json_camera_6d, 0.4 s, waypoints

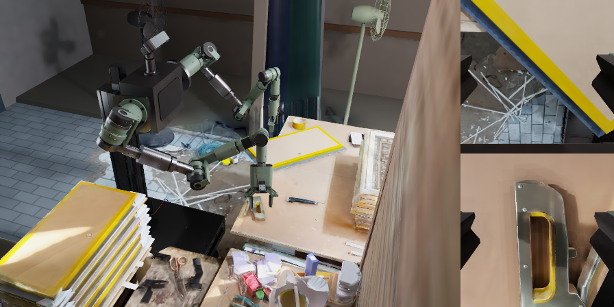R 137 237 1808, 1 96 29, -100 2 -4, 73. L 243 -145 2282, 2 83 56, -31 54 -78, 75. Camera 1272, 0 -83 -56
{"right": {"position": [0.137, 0.237, 1.808], "rotation": [0.041, 0.284, -0.958, -0.999, 0.023, -0.036], "gripper": 0.073}, "left": {"position": [0.243, -0.145, 2.282], "rotation": [0.950, 0.159, -0.270, -0.312, 0.542, -0.780], "gripper": 0.075}}

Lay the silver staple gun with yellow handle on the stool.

{"right": {"position": [0.134, 0.236, 1.811], "rotation": [0.054, 0.282, -0.958, -0.998, 0.028, -0.048], "gripper": 0.074}, "left": {"position": [0.243, -0.144, 2.282], "rotation": [0.950, 0.159, -0.270, -0.313, 0.542, -0.780], "gripper": 0.075}}
